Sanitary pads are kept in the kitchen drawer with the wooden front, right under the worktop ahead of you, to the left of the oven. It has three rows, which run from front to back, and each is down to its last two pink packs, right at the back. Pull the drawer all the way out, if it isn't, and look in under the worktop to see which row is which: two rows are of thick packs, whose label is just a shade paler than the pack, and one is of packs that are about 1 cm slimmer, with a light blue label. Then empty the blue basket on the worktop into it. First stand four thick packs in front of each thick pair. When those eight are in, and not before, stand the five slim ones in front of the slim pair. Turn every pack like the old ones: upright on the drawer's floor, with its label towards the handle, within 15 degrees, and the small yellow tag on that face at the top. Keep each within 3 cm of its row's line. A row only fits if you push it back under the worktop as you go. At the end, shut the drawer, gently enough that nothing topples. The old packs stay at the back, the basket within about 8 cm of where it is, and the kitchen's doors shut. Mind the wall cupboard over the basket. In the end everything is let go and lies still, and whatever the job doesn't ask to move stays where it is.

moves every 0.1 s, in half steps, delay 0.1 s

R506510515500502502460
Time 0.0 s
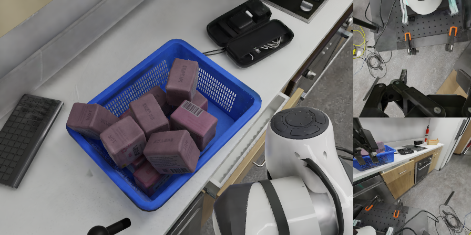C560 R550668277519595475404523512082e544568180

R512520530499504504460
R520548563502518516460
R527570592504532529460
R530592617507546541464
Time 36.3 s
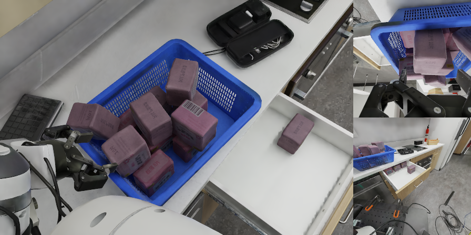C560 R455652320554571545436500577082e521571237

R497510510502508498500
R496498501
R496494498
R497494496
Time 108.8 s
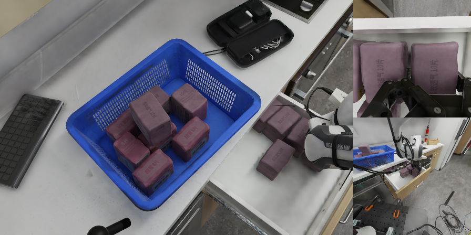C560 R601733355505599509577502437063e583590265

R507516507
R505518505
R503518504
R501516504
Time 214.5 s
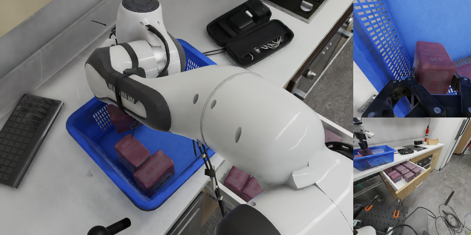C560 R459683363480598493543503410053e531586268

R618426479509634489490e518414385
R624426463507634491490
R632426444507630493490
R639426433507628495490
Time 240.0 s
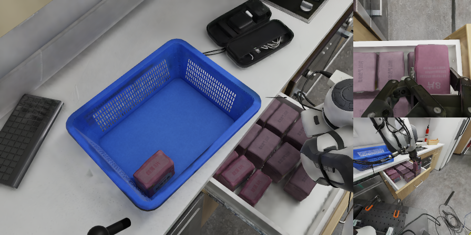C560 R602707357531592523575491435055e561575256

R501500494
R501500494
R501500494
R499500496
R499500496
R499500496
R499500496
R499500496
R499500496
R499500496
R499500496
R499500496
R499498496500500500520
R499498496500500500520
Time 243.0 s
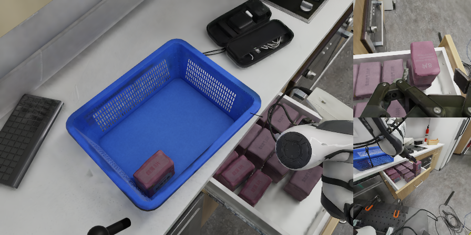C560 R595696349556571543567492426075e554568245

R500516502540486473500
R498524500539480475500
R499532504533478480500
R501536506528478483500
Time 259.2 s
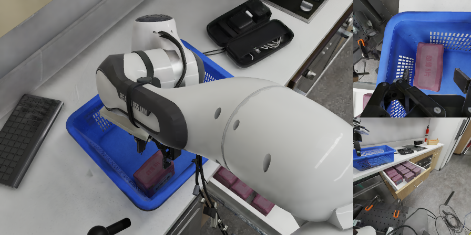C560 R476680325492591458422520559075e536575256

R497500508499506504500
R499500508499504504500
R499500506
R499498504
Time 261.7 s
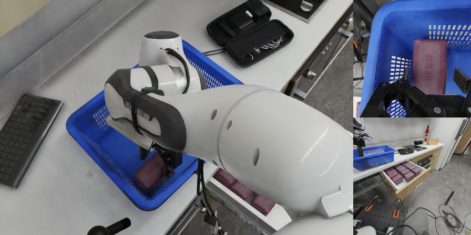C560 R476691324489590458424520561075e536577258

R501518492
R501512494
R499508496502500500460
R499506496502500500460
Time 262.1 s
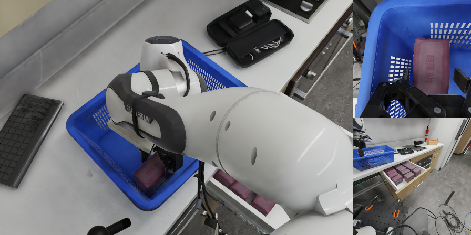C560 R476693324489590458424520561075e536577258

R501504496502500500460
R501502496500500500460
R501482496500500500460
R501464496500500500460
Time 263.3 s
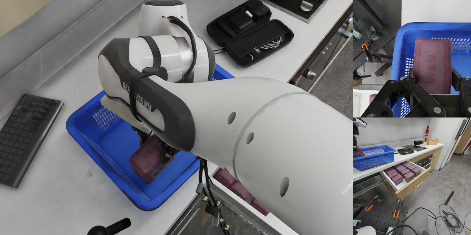C560 R479667324488591460423517562058e538571249

R642424478497500506490
R665454468
R677486454496498501490
R681508442496496499490
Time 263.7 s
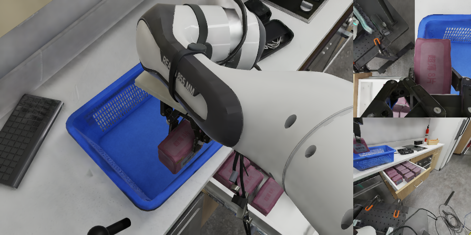C560 R498656325485591461423514563058e543567240

R680526434498494498490
R678540432499492494490
R672556433499492492490
R667570440501492492490
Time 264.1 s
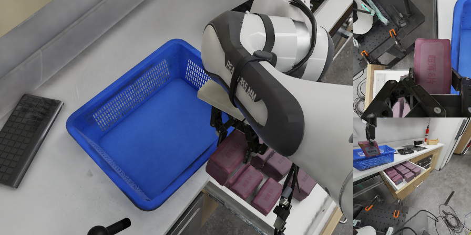C560 R525660319484590459422514561058e547564233

R658588447503492492490
R651600453501492490490
R642610457501492490490
R634618460499492490490
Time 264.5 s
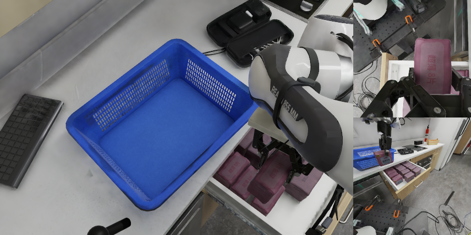C560 R548673312486590459421515559058e550564231

R619624469499492492490
R608628475497492492490
R583620484497494494490
R564610492497494494490
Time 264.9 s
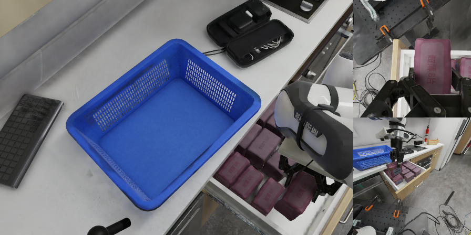C560 R565691307489591459420516557058e553565236

R541586497497494494490
R526564501499494494490
R516536502499496496490
R514516502499496496490
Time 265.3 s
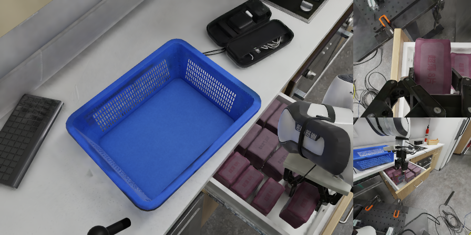C560 R569705306490590458419518557058e556568243

R514504502499496496490
R514500504501496496490
R514498504501496496490
R514498504501496496490
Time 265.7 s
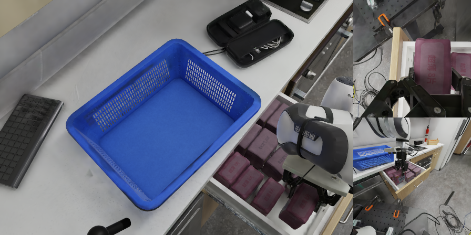C560 R569706306490590458419518556058e556568245

R512498502
R508498503
R502498502
R499498504
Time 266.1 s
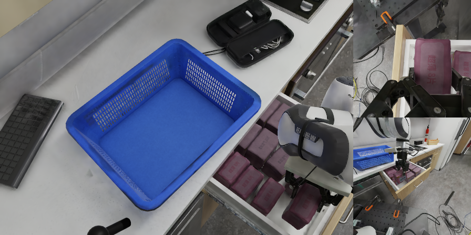C560 R571706306492590458419519555058e556568245

R498498504
hold
hold
hold
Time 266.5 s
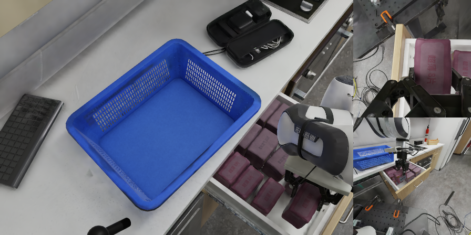C560 R571706307493591458418519555058e556568245

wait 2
R501514496500502502490
R502530496499502504490
R503554494499504506490
R501576494499504506490
R499596494499502506490
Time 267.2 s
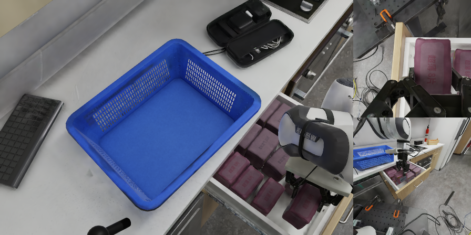C560 R572709307492590458419519556058e557569247

R495606495499502506490
R493606495499502506490
R492602497501502506490
R485586504
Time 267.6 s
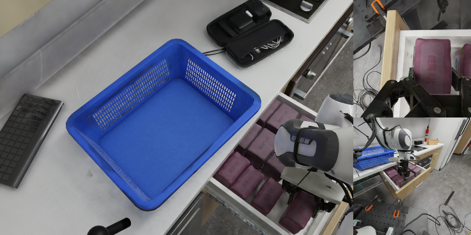C560 R572723306491590458419519556057e559574255

R480570512
R471544523
R464524532
R462512533
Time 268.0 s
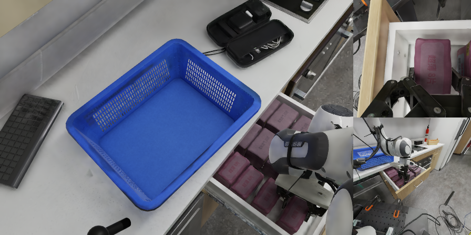C560 R571732306490590458419517556057e560579262

R462506531
R471506519
R481506510
R486506502
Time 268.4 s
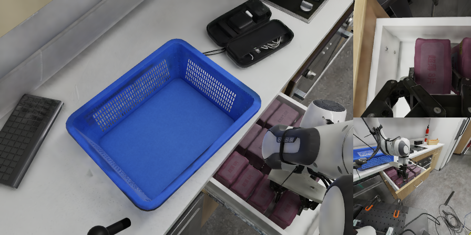C560 R567732311490591459418516555057e559580263

R488506500
R488506500
R488504500
R490504501
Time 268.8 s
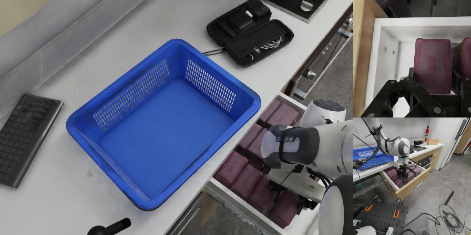C560 R566733311490591459418516555057e559580264

R494504499
R496502498
hold
hold
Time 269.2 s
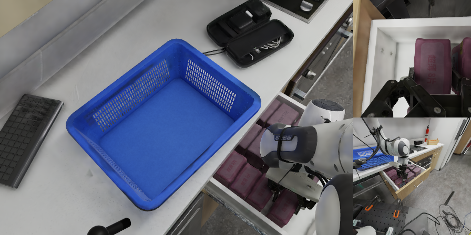C560 R566733311489591459419516557057e558581264

hold
hold
hold
hold
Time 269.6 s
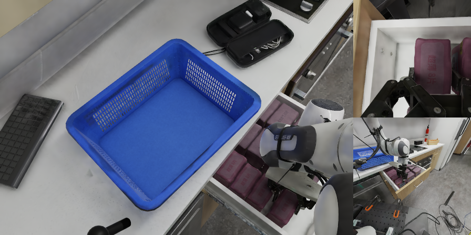C560 R565733311489590458419516557057e558581264

R498502498498498500514
R500502498498498500509
R500500498500498500509
hold
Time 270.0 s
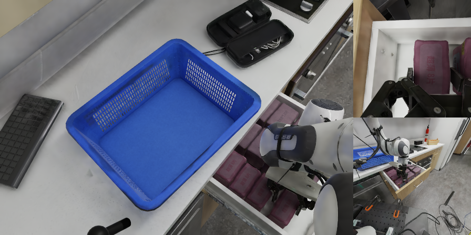C560 R565733311489590458419517557064e558581264

R499480510
R498460514
R499436520
R503412527
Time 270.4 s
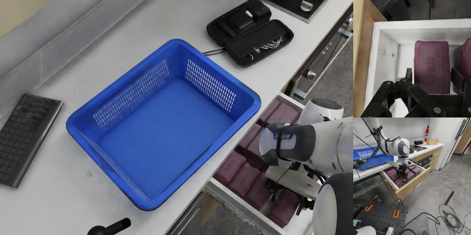C560 R565732311489589457419517556066e558581264

R514390530506500503460
R522374531508500503460
R546386518511502509460
R568406501512500516460
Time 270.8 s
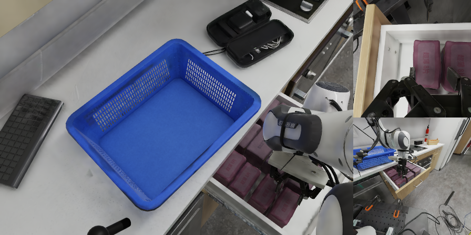C560 R565723315488590457419517556055e557578261

R608436475517502524460
R640458457522502531464
R665466442528506536473
R674466433531506538482
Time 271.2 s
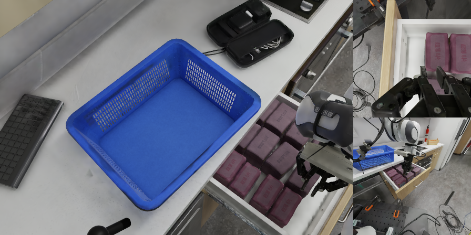C560 R580713316477591465419503559015e562574254

R662474434536508535490
R649482438540508531500
R625516451543506528500
R610550459543504524500
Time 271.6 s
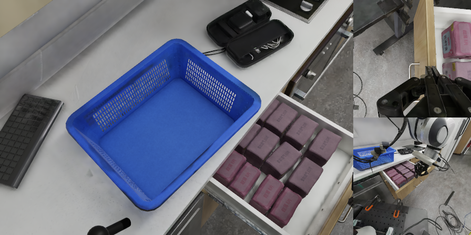C560 R605712307460590482425479563000e572575251

R590594473540502519500
R581628484539502513500
R557634497531500506500e590572536
R535626506524500501500e579570532
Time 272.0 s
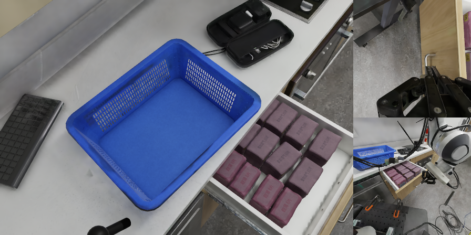C560 R616723302448586501432458560000e582580252

R518594516516498498500
R509564521513498496500
R514530518509498495500
R519508512509498493500
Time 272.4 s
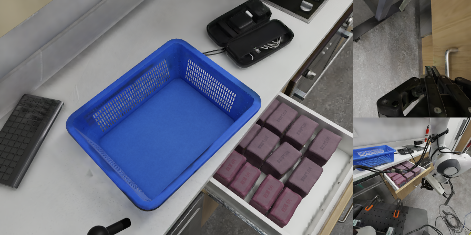C560 R616739303446584505433453558000e591589258

R524498505509498493500
R524494499509500493500
R523494497507500495500
R521496495507500495500
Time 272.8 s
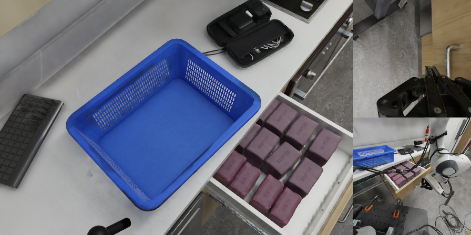C560 R616740305446584506433453557000e591590259

R517494494507498495500
R509494495
R501494496
R494492497
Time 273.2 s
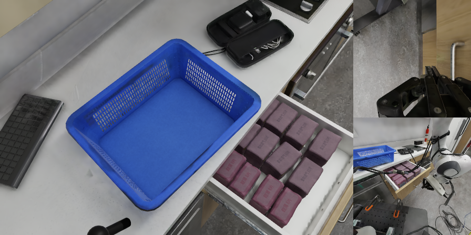C560 R619740305448585508432453556000e592590257

R492492497
R493494495
R495494493
R497498494
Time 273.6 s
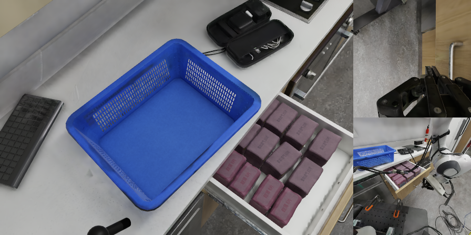C560 R619739305448585509431453555000e592590257

R499500496
hold
hold
hold
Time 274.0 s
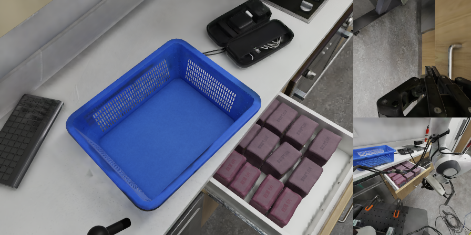C560 R618739304448585509431453555000e592589257

hold
R495502505
R489502511
R479502520
R470502527
R464502532500502502500
R457500535
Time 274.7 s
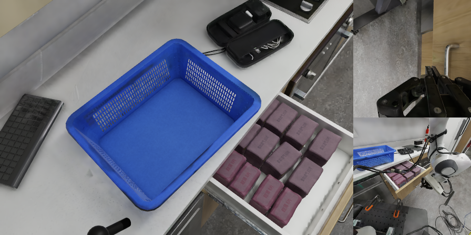C560 R616739306448585508430453553000e591589257

R448500544499506504500
R441498551499508504500
R417496570501508506500
R396494586503506506500
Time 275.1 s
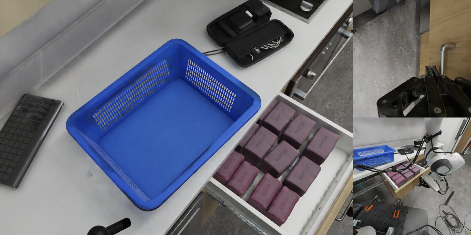C560 R611740310449586507430453553000e589589259

R383494596503506506500
R378492602503506508500
R378492602501506508500
R381492598501506508500
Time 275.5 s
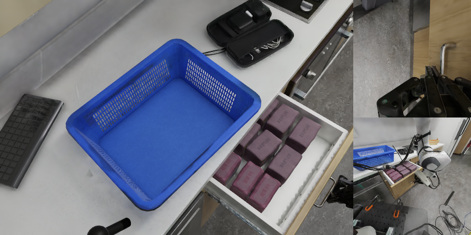C560 R598740321448585509430452553000e585589262

R385492596503506510500
R387494595503506510500
R389496597503506510500
R391498599503506510500
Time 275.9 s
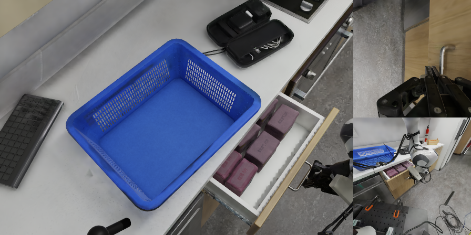C560 R585740330448585509430451552000e581589265

R390500603503506510500
R388500605502506512500
R390500603500506512500
R392500601500506512500
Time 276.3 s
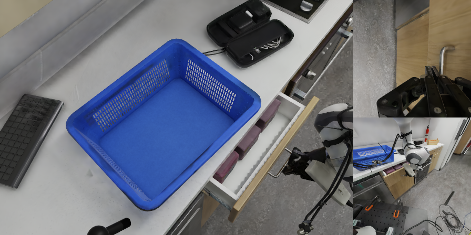C560 R570739342447584511431450552000e576591269

R401502594500506512500
R408502589502506512500
R422502579502506512500
R430502572501506510500
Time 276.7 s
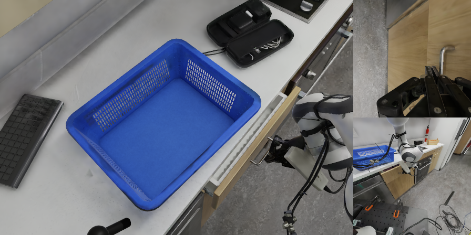C560 R558739352446583511431448551000e573594273

R440502563501506510500
R446504560501506510500
R451504556501506508500
R455504553501508508500
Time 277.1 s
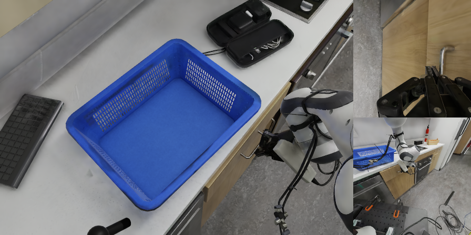C560 R552739356445583511432447550000e571595275

R457504551499508508500
R460504549499508508500
R462504548499506508500
R464504546501506508500
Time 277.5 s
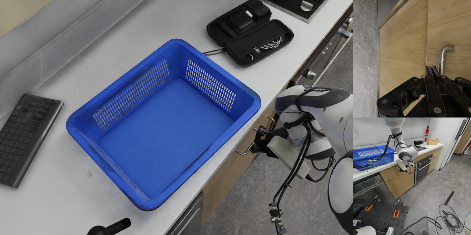C560 R548739359444582512432447550000e570596276

R466504544501506508500
R468504542499508508500
R469502540499508508500
R469502540501506508500
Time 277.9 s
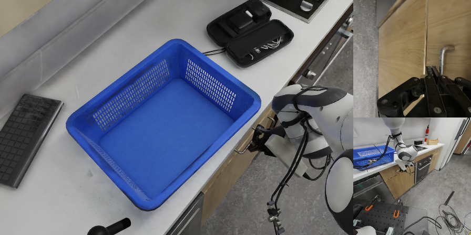C560 R547739360444582512432447551000e569597277

R469502540501506508500
R469502540501506508500
R469502540501506508500
R471500541501506508500
R471500539501506508500
R471500539501506508500
R497492510499504504500
R525482481500500502500
R545466465
R565450452499502504500
R576436437499502506540
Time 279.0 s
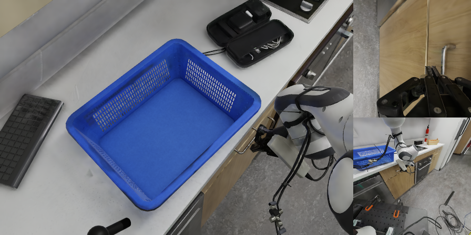C560 R549739360445582512432447551000e569596276

R577428429497502508540
R572426426497500510540
R566428428497500510540
R552438438497498510540
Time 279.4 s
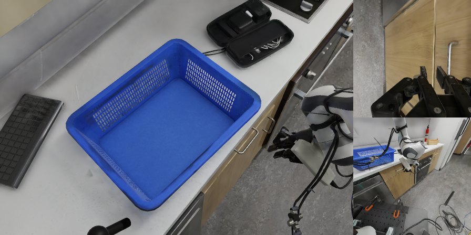C560 R563730352445582514434447552024e573588268

R539448446499498510540
R519464462499498508540
R505478474497498508537
R494486483497496508528
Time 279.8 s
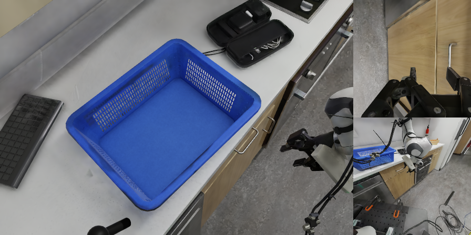C560 R570723346444582515435446553058e574583263

R491490489497496508520
R493492491497498506511
R493492491497498506500
R497492494
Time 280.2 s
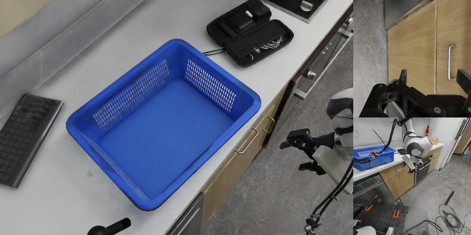C560 R570723345443581514435445552082e574583262

R499494496
R502496498
hold
hold
